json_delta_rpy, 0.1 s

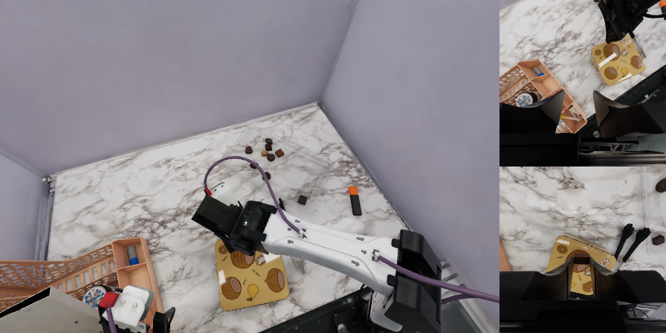R 301 -32 118, 42 8 -90, 24 -97 3, 32. L 194 172 208, 68 -45 -57, -55 -83 0, 64. Camera 125 -10 756, 50 -17 -85, -34 -94 -1

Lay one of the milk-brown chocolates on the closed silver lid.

{"right": {"position": {"x": -5.9, "y": 2.7, "z": -5.5}, "rotation": {"roll": -0.1, "pitch": -0.1, "yaw": 0.3}, "grip": 0.00}, "left": {"grip": 0.75}}
